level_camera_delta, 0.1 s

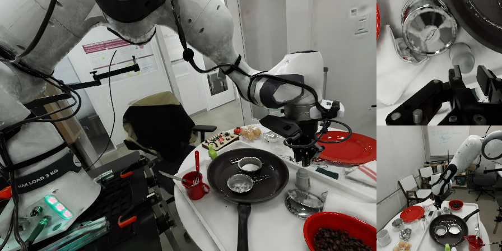R 290 388 433, 0 100 0, -13 0 99, 28. Camera 506, -10 35 93, 96 26 0

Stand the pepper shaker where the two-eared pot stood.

R503500502500500499501
